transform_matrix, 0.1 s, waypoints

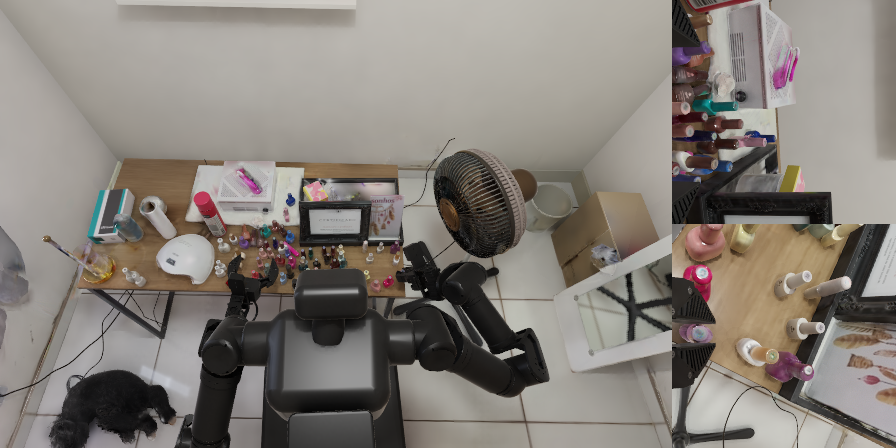R 320 -263 63, 45 23 -86, 45 -89 0, 18. L 375 244 125, 95 -12 -29, -14 -99 -3, 108. Camera -197 -9 1361, 49 -1 -87, -3 -100 0
right matrix: 0.769 0.450 0.455 0.320 0.386 -0.893 0.231 -0.263 0.510 -0.002 -0.860 0.063; gripper: 0.018
left matrix: 0.279 -0.135 0.951 0.375 -0.071 -0.990 -0.120 0.244 0.958 -0.034 -0.286 0.125; gripper: 0.108

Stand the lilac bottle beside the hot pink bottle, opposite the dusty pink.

right matrix: 0.775 0.443 0.450 0.317 0.382 -0.896 0.225 -0.264 0.503 -0.002 -0.864 0.059; gripper: 0.034
